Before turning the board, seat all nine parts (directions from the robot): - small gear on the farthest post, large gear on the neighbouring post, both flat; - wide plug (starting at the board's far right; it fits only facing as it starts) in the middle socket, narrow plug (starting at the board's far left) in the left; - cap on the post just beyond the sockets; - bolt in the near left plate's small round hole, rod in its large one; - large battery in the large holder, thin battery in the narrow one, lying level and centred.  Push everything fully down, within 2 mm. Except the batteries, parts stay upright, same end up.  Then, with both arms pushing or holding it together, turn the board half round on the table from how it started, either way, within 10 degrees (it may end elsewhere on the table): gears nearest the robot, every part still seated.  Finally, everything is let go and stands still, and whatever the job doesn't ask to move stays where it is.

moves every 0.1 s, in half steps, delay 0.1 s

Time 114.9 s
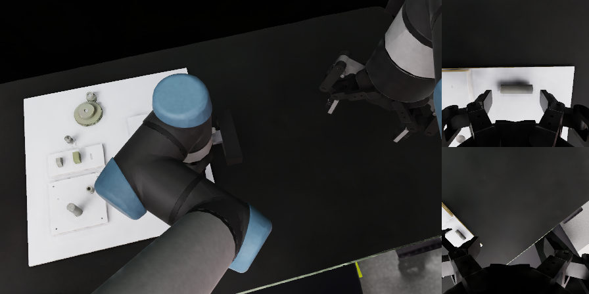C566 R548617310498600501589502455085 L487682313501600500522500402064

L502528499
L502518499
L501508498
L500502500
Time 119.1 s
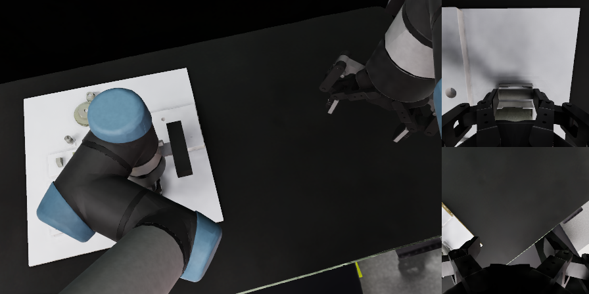C566 R548617310498600501589502455085 L467682308501600500524499403046

L500504500
L500506500
L499506502
L499506502
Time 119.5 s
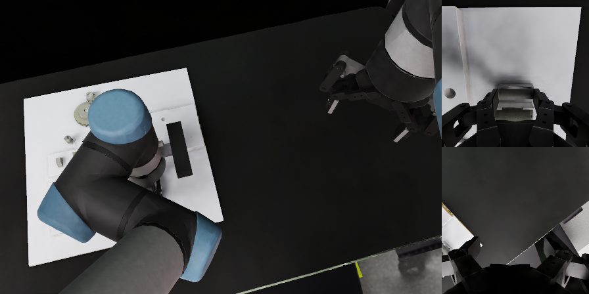C566 R548617310498600501589502455085 L466683308501600500524499403046

L499504502
L499504502
hold
L500504500
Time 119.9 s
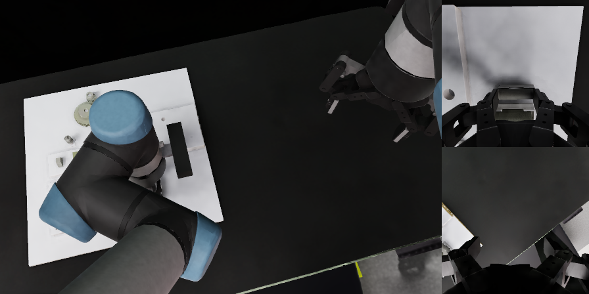C566 R548617310498600501589502455085 L466684308501600500524499403046

L500504500
L500504500
hold
hold
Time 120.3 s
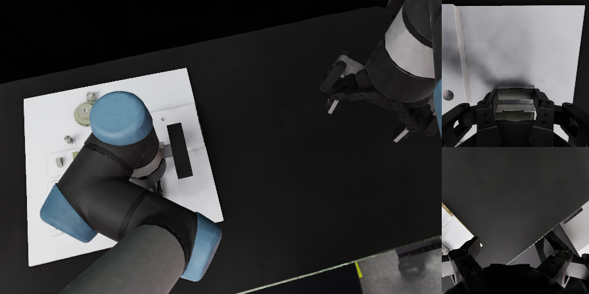C566 R548617310498600501589502455085 L466684308501600500524499403046

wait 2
L500502500500500500514
L500502500500500500510
L500500500500500500510
L500500500500500500505
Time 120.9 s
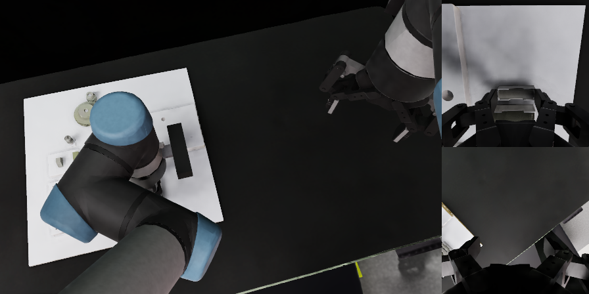C566 R548617310498600501589502455085 L466685308501600500524499403054

hold
hold
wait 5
R483518501500508500500 L500498500
R465536505500516500500
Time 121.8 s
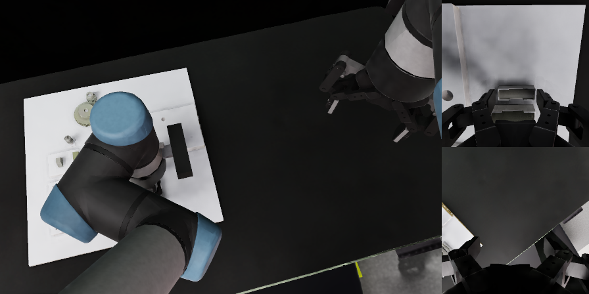C566 R548618310498600501589502454085 L466685308501600500524499403056

R432570505500530500500 L500474500
R414588509498538499500 L500452500
R398606508498544499500 L476440526502518499460
R395610511498546499500 L452446551504534499460
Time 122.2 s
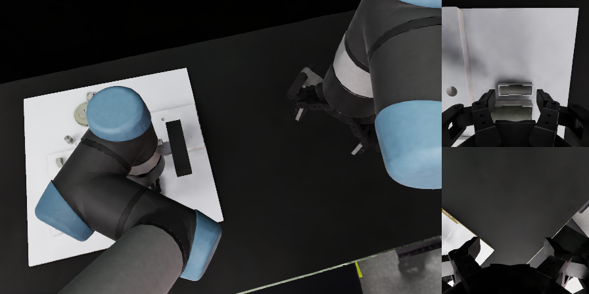C566 R536630311499600501579502438085 L466680308501600499523499403055

R391614508498548499500 L421468585507556498460
R391614508498548499500 L410484597507566496461
R391614508499548498500 L398500608507574496478
R391614508499546498500 L398500608507572496487
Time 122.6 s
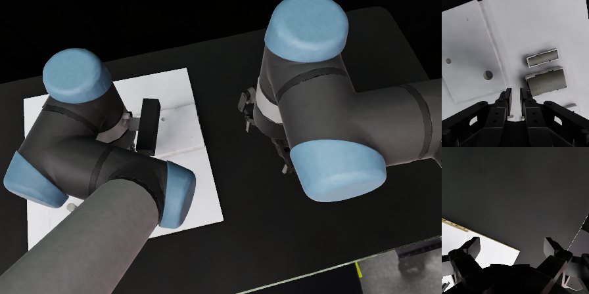C566 R517649313499600501557501418085 L453675322503600503489503401007

R388610505498548499500 L398502608507572496500
R385606502498548499500 L396500607507572496500
R379586494498538499500 L397500605507574496500
R376570491498526499500 L397502605507572496499
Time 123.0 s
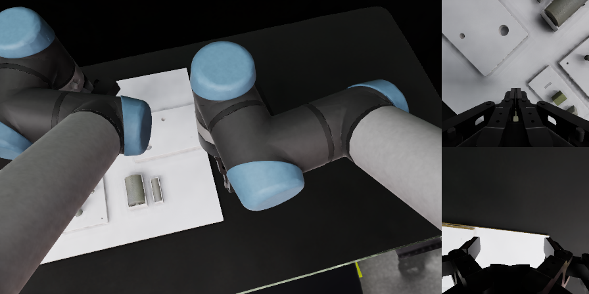C566 R497669314500600500531500405085 L434675341507600505446508416001

R374544482500512500500 L399504606506572495499
R371534477 L398504608506572495499
R373520472 L402502601506568495499
R373518472 L406504596507562496499
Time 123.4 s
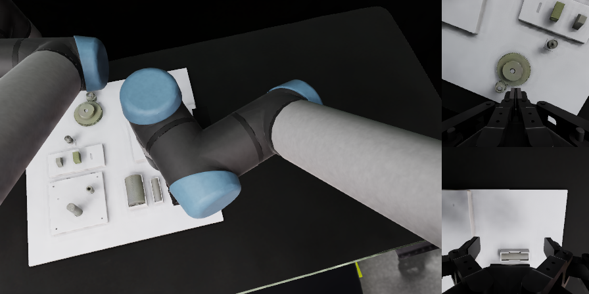C566 R474677311500600500522500403085 L416675360512599505415513448001

R396512476 L429512571505548497499
R418510481 L450522552504538499499
R460506488 L477520522501520498499
R481504494 L488510511501508498499
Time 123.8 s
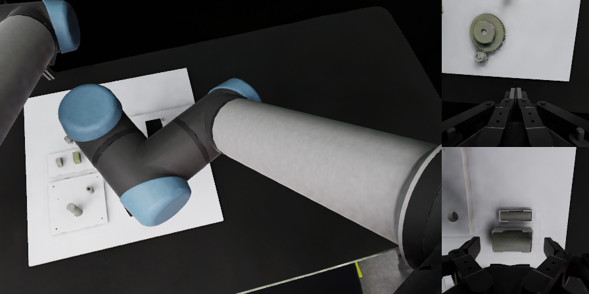C566 R457679307500600500522500403085 L404677372515599504404516476001

hold
hold
hold
R498516499500498500495 L498520499
R498532499500498500495 L498538499
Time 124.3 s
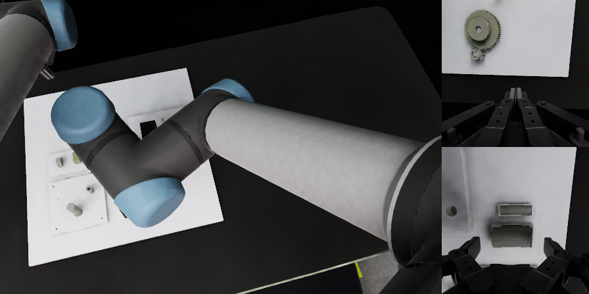C566 R456679307500600500522500403085 L404677373516599504404516477001

R498546499 L499552498499500502499
R499546498 L499554498
R501534498498498499491 L501542496
R501524498498498499491 L503530497
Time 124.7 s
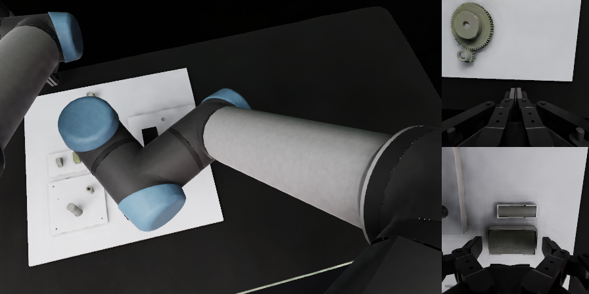C566 R455686307500600500523500403080 L403685373515599504404516477001

R501510498500500500489 L503514497
R500506500 L503510497
R502500499500500500495 L502506499
L502506499
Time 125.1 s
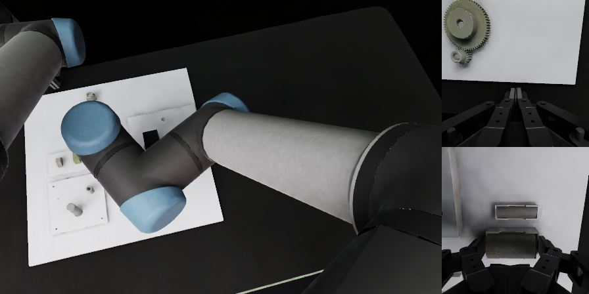C566 R455688307500600500523500403068 L403687373515599504404516477001

R501496498 L502504499
R500496500
R500494500
R500494500
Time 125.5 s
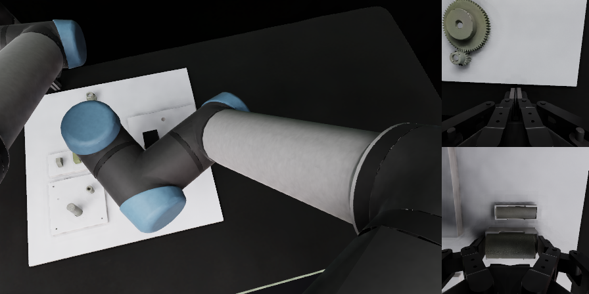C566 R455688307500600500524500403066 L404688372515599503404516477001

R500492500500500500494
R500492500500500500494
R500490500500500500460
R499490502500500500460
R499492502500500500460
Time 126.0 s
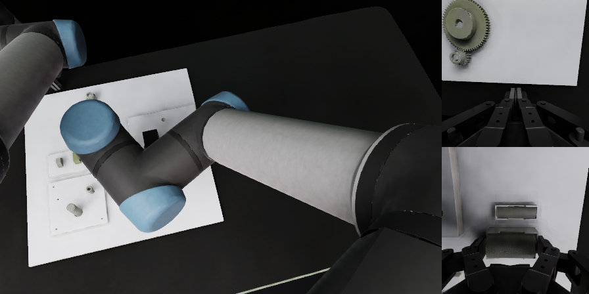C566 R456688307501600499524499403065 L404688372515599503404516477001

R499492502501500502460
R499494502
R499494502
R497494503
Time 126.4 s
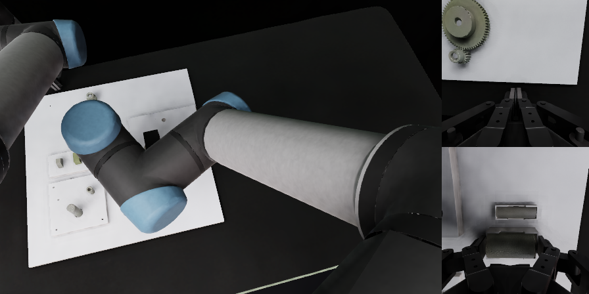C566 R456687306500600499524499403065 L404688372515599503404516477001

R497494503
R497496503
R499496504
R499496504
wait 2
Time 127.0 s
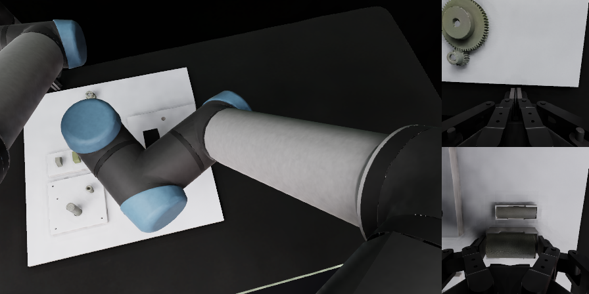C566 R456687307500600500524500403065 L404688372515599503404516477001

hold
R498496499499500504490
R498494499500500508490
R500496500500500508490 L499498496
L500498492
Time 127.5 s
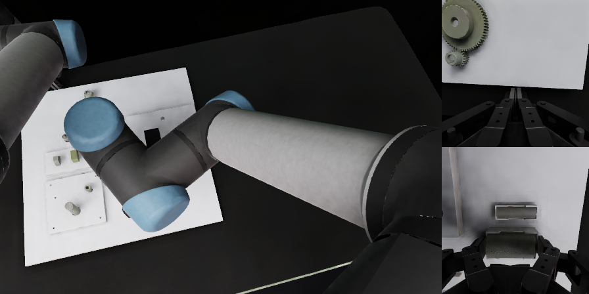C566 R455686307497600500524500403065 L404688372515599503404516477001

R504502501500498500490 L496498484499498504499
R506500500500494500490 L492498483500494506499
R510500503500490500490 L481496478500490508499
R515500504500486500490 L479498473498486508499
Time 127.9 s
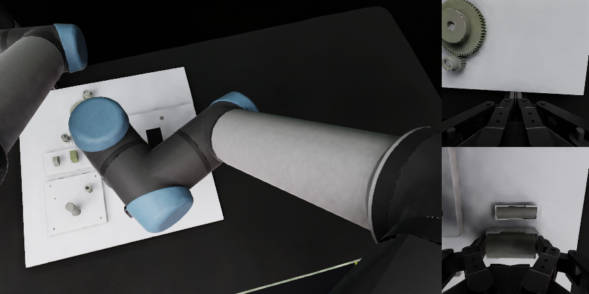C566 R456686307496600500526501403065 L403688370513599503404513475001

R518502509500480500490 L469496464496480507499
R524502511500476500490 L463498456496474507499
R523502513500474500490 L459496449498472508499
R523500513500474500490 L461496447497472510499
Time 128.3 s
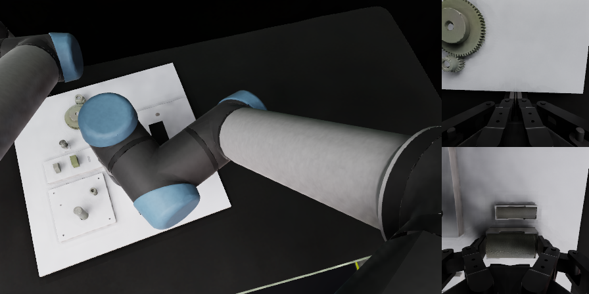C566 R459686308496600499538501408064 L398689364508600503407508463001

R521500514500474500490 L464496444495472509499
R523500515498474499490 L466496444496472507499
R523502515499474498490 L469498441496472505499
R522502517501474498490 L470496439496472505499
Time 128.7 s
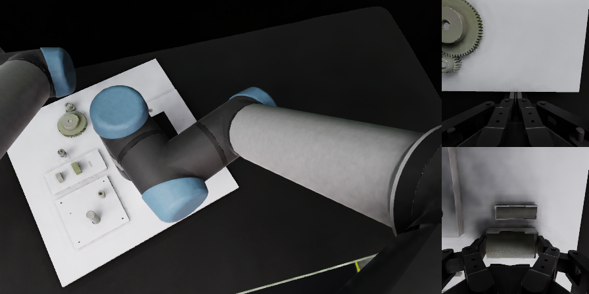C566 R462686311496600498553500415064 L392689354502600501415502448001

R520500518500472500490 L472496438497472503499
R518500518500472500490 L475496436499472502499
R518500518500474500490 L477496435500472500499
R516500517500474500490 L480496434500472500499
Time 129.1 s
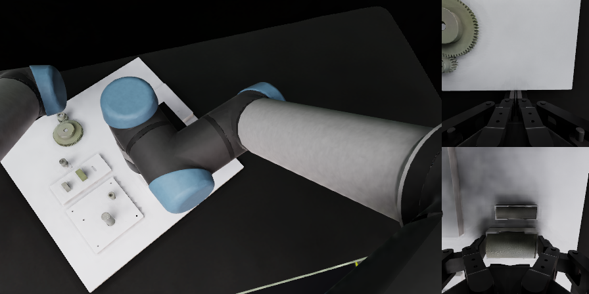C566 R465686313497600497567500426064 L388689344500600500425500434001

R515500521500474500490 L482496434500472500499
R515500521500474500490 L486496433500472500499
R513502520500474500490 L488496432500472500499
R513502520498474499490 L491496431500472500499
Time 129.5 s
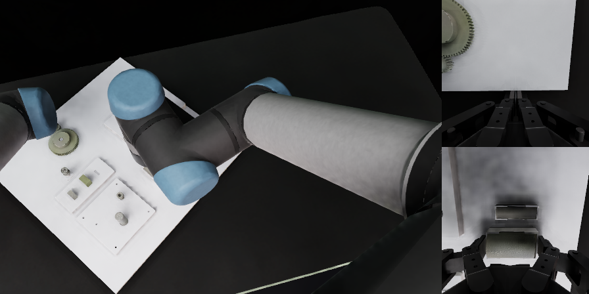C566 R468685317497600497578501438064 L385688332500600500437500422001

R510502522498472499490 L495498430500472500499
R510502522498474499490 L497498430500472500499
R508504521500474500490 L502498430500472500499
R508504521500474500490 L503496430500472500499
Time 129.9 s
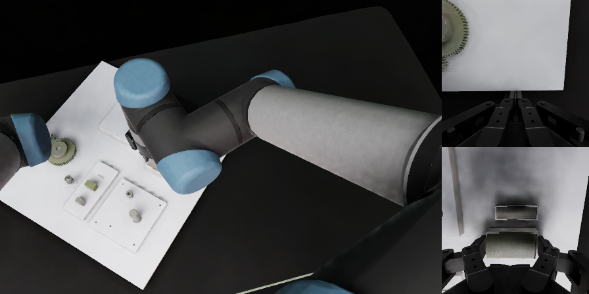C566 R470685320497600497588501452064 L385688320500600500451500413001

R507506521500472500490 L507496431500472500499
R506506523498474499490 L509498432500472500499
R504506522498474499490 L514498431500472500499
R504504522498474499490 L517498432500472500499
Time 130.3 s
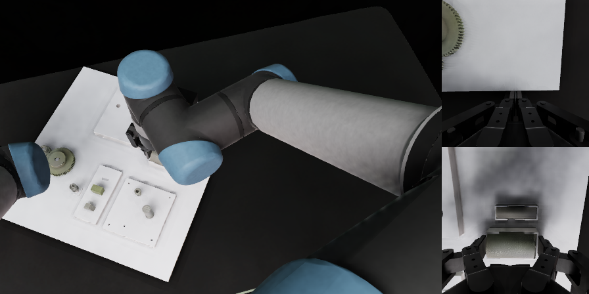C566 R471685324498600497595501468064 L387688308500600500467499406001

R502504521500472500490 L521498433500472500499
R503506520499474498490 L523498434500474500499
R501506519499474498490 L527498437500474500499
R501506519498474499490 L530496438502474501499
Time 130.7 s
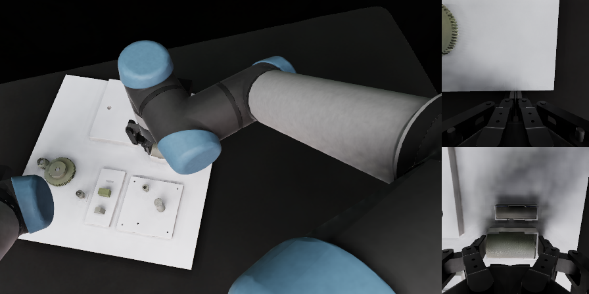C566 R471685328499600497599501485064 L391688296500600499483499401001

R498506520498472499490 L534498441502472501499
R499506518498472499490 L536498440502472501499
R497506518498472499490 L539498443500472500499
R497508516498474499490 L543498444500472500499
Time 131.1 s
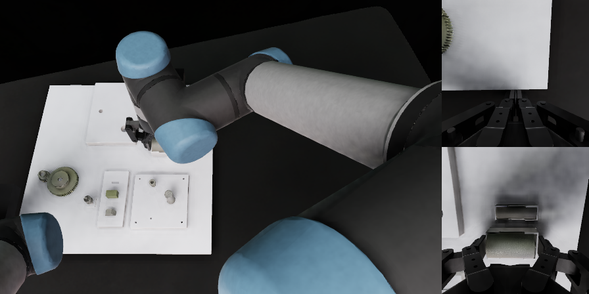C566 R471685332500600497600501502064 L397688285500600500501500400001

R495508517498474499490 L545498446500472500499
R493508517498474499490 L547498447500474500499
R494506515498472499490 L550498450500474500499
R492508514496472499490 L551498452500474500499
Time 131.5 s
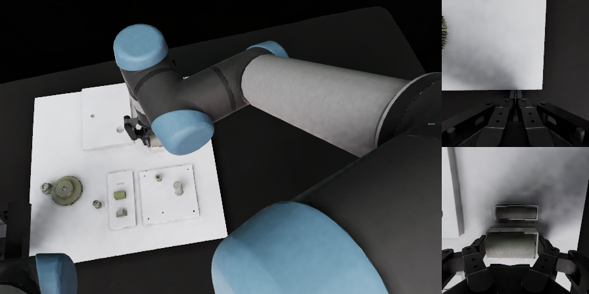C566 R470685335500600497598501518064 L405688275500600499518500402001

R492508514496472499490 L553500455500472500499
R490508514498472499490 L555500455500472500499
R491508510498476499490 L550500463500476500499
R492508506498480499490 L544500469500480500499
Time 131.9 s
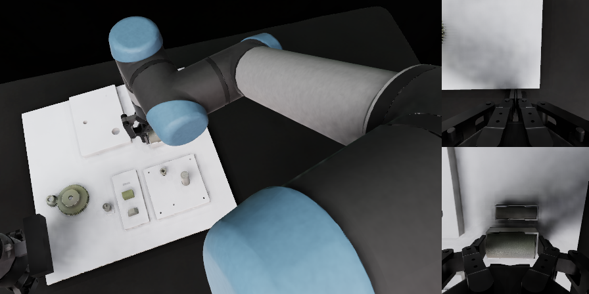C566 R468685339500600497594501535064 L415688267500600499534500406001

R495508503496488499490 L531502478501488498499
R496508499498490499490 L524502482501492498499
R497508497 L512502489
R497508495 L506500495
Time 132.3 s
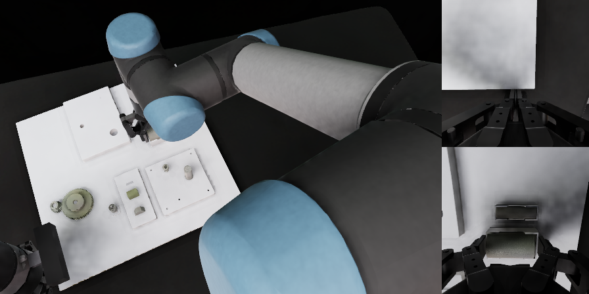C566 R467685340501600497591501542064 L420688263500600500541500409001

R500508494
R500508494
R500508494
R500506494
R499504496
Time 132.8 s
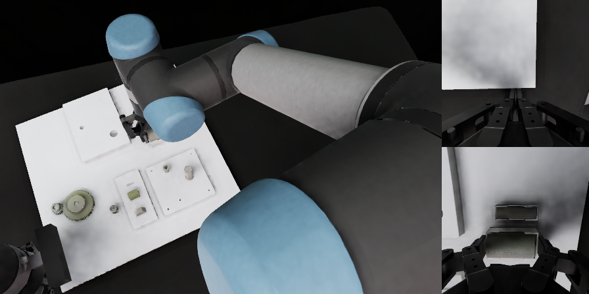C566 R467685340501600496590501543064 L421688263500600500542500409001

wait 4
L492492500
L484484499
L473462515
L466444532
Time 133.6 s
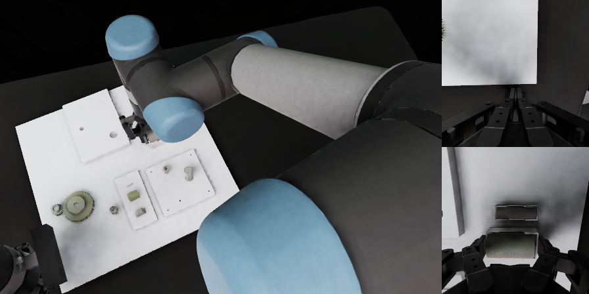C566 R467686340501600496590501543064 L419687263500600499541499409001

R500500500502500501490 L451446575502520501499
L441462604502540501499
R500500500506500502490 L433482633500562500499
R499498502506502502490 L431488636500566500499
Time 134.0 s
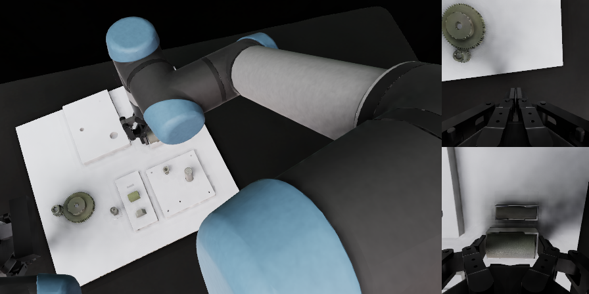C566 R467686339501600497590501543064 L410679276500600500527500404001

R499498502508502502490 L430494640500568500499
R499494504508500502490 L430494640500566500499
R499494504507500504490 L432494641500568500499
R499494504507500504490 L434496641500568500499
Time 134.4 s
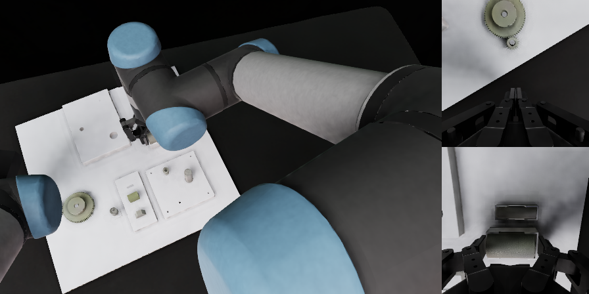C566 R467686339499600500590501543064 L398677301500600500485500401001

R501496502 L448500645500572500499
R501494502 L459502649499574502499
R501494502 L486506650499576502499
R501494504 L503510647500574500499
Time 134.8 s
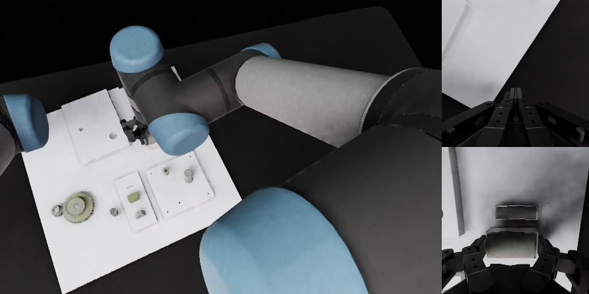C566 R467686339498600502590501543064 L389676327500600500443500418001

R501496504 L528514635500568500499
R501496502 L537514623500564500499
L540514593500548500499
L534512570500536500499
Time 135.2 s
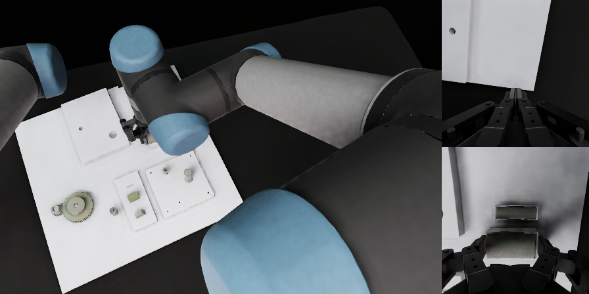C566 R467686339498600502590501543064 L393678350500600500415500448001

L522508533500516500499
L512506516500508500499
L503504503
L501504502
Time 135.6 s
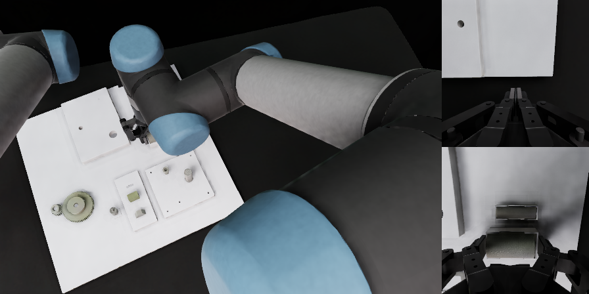C566 R467686339498600502591501543064 L396679356500600500409500458001

L501502502
L501504502
hold
hold
hold
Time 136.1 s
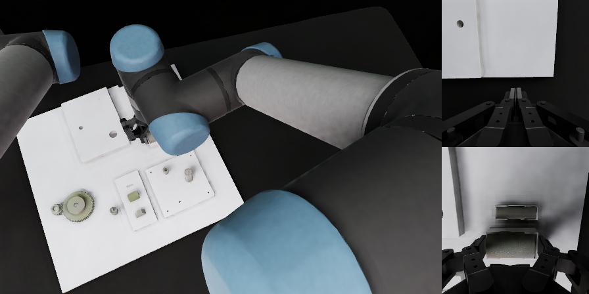C566 R467686340498600503591501542064 L397679357500600500409500458001

hold
L500516500
L499532498
L498544493500498500499
L496544491
